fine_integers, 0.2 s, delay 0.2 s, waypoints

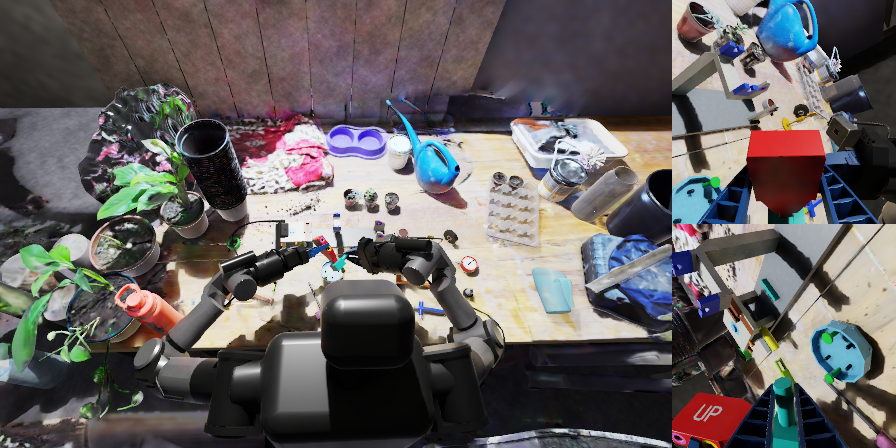R 396 -31 129, 39 68 -62, -54 -37 -75, 14. L 407 50 173, 52 -82 -26, -32 -46 83, 45. Camera -89 27 1154, 51 -2 -86, -3 -100 1
39591,-3074,12886,-20579,8800,-1225,1429,40719,5026,17319,19005,253,7676,4545

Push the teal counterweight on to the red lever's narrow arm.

40142,-2469,13698,-20459,8658,-1255,0,40384,4818,17277,19000,228,7493,0
